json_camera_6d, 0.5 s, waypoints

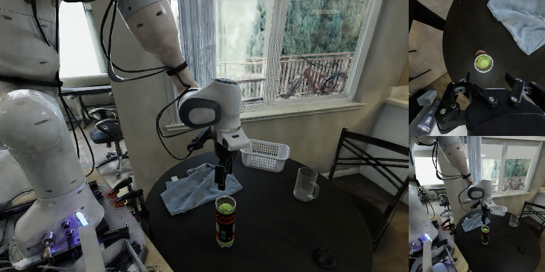R 74 157 701, 3 89 45, 37 -43 82, 88. Camera 776, -4 -89 -45
{"arm": {"position": [0.074, 0.157, 0.701], "rotation": [-0.927, -0.139, 0.347, 0.373, -0.431, 0.822], "gripper": 0.088}}

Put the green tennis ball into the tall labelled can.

{"arm": {"position": [0.074, 0.159, 0.702], "rotation": [-0.928, -0.138, 0.347, 0.371, -0.429, 0.824], "gripper": 0.088}}
